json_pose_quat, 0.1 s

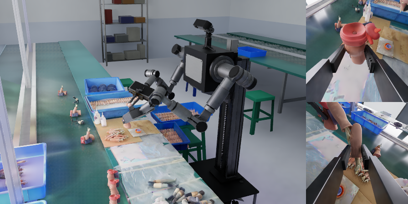R 480 -82 207, 75 47 -46, 62 -75 24, 19. L 549 104 186, 29 -74 -61, -91 -41 6, 33. Camera 943 1614 869, -32 -88 -34, -94 34 0
{"right": {"position": [0.480, -0.082, 0.207], "rotation": [0.074, -0.781, -0.349, -0.512], "gripper": 0.019}, "left": {"position": [0.549, 0.104, 0.186], "rotation": [0.262, 0.761, -0.478, 0.352], "gripper": 0.033}}

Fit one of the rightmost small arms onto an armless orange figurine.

{"right": {"position": [0.481, -0.084, 0.206], "rotation": [0.085, -0.734, -0.401, -0.542], "gripper": 0.000}, "left": {"position": [0.540, 0.095, 0.187], "rotation": [0.283, 0.737, -0.508, 0.345], "gripper": 0.000}}
